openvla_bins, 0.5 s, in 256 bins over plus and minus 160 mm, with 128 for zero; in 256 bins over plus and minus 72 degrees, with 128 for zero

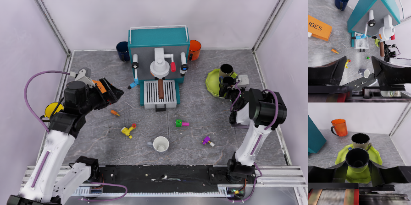R 380 -95 1065, -10 -83 56, 99 -11 2, 65. L -169 -30 823, 36 -48 80, 80 -28 -53, 84. Camera 952, -2 -49 -87

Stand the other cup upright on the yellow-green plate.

129 120 120 133 129 127 254 128 128 128 128 128 128 255
